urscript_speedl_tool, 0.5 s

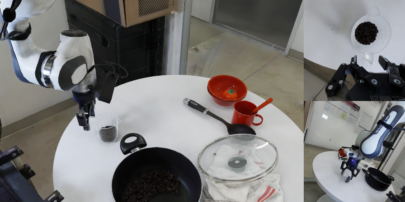R -221 665 693, -2 100 0, -10 0 -100, 64. Camera 737, 0 63 77, 100 0 0

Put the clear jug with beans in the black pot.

speedl(in_tool([0.000, 0.001, -0.002, 0.00, 0.01, 0.00]), a=5)
rq_move(69)
